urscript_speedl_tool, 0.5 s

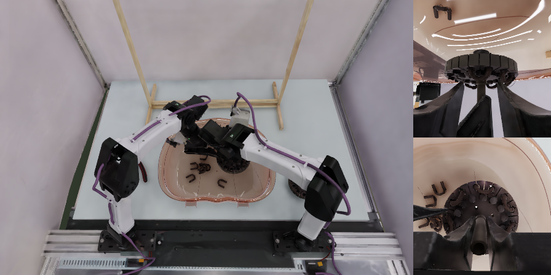R 70 801 446, 22 73 64, 96 -3 -29, 15. L 7 822 451, 41 91 -7, 22 -2 98, 43. Camera 976, -3 85 52, 100 4 0

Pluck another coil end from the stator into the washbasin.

speedl(in_tool([0.000, 0.000, 0.000, 0.00, 0.00, 0.00]), a=5) # right
rq_move(255) # right
speedl(in_tool([0.003, 0.000, 0.011, 0.01, 0.00, 0.00]), a=5) # left
rq_move(126) # left
